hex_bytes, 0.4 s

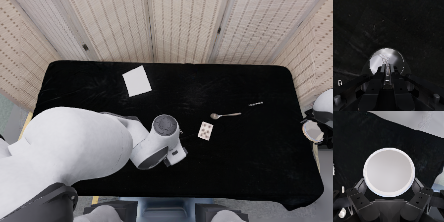R 541 656 205, 0 100 0, 28 0 -96, 81. L -6 812 168, 1 100 -2, -85 0 -53, 7. Camera 861, -1 91 41, 100 1 0

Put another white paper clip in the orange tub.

8008008008008008008178017FB7F08028017FBC96
